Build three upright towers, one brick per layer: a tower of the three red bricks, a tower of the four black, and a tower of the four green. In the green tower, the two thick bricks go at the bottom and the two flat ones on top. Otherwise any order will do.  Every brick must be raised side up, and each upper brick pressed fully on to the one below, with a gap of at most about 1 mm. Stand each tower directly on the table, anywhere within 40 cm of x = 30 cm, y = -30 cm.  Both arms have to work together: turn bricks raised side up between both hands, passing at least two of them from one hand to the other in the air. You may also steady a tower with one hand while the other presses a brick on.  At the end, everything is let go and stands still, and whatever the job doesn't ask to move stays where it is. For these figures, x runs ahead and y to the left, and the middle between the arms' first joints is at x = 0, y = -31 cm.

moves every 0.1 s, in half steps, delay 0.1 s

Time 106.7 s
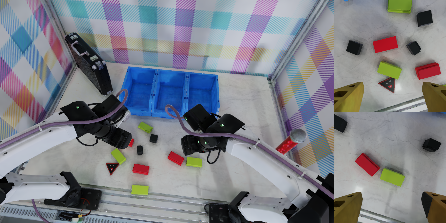C555 R530669332492595529597501525071 L457669340511595528590503456070

R537492457500508500500 L528502498499522504500
R555490438502512501500 L539502498500532506500
R564498430501514498500 L539504496500534506500
R571514422497514495500 L541506496498538506500
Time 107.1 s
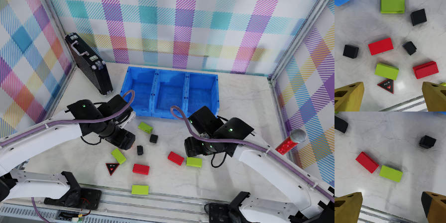C555 R533665328490594532598503522071 L461670340510596526586505449070

R574524421494514492500 L543506497499538504500
R576528419494516494500 L547508496499540504500
R577524417494516494500 L552510494497542503485
R577526417494516492500 L556510495497544503485
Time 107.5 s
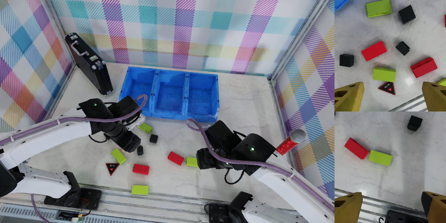C555 R543665317492594533599503515071 L466671339509597523576509435067

R572528424492516491500 L554510496497542501492
R565530435492514491500 L561512494496548501500
R557528445492514491500 L568514492496552501500
R539526462493508489500 L576516493496558501500
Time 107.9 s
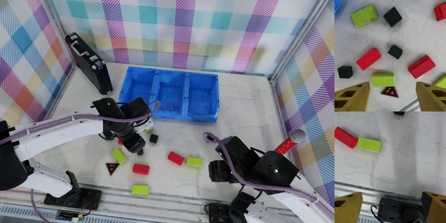C555 R550665308492593535599505509071 L471673339508597521564512424056

R527524475495506490500 L578520491495560503500
R519522485494504492500 L576520491493562502500
R516522490496504492500 L578520491493562502500
R515520492495504494500 L575522488493562502500
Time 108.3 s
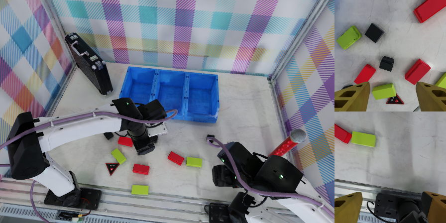C555 R553666305495594534600503507071 L482676339507598516538513408056

R515520492497502495500 L574522486492562504500
R513514494 L570524485490562505500
R508508496 L568526484489562507500
R504504499 L564530483489562507500
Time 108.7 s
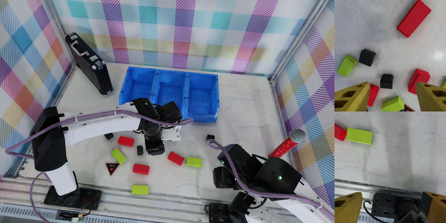C555 R555668304496594533600502506071 L494679339508599514511513401056

L557532478488562511500
L552532475488562513500
L550534476485562514500
L544538474485560514500
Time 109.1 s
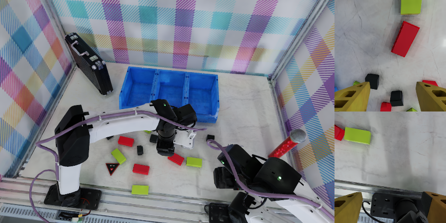C555 R555668304497594533600501506071 L505683339507599511483512402056

L533538475485554514500
L519534474485544514500
L508534475486534512500
L501534477487526508500
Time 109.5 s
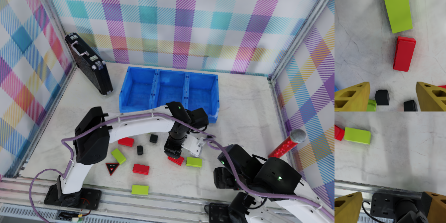C555 R555668304497594533600501506071 L512687339504600509461509408056

L497534478487520508500
L496534480487516506500
L498536480487514506500
L500536481488510505500
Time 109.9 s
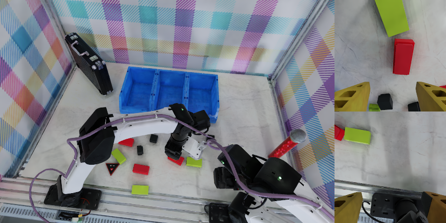C555 R555668304497594533600501506071 L513689338501600508454508411056

L499536483489508503500
L499534483489508501500
L499532483489506501500
L497532482489506503500
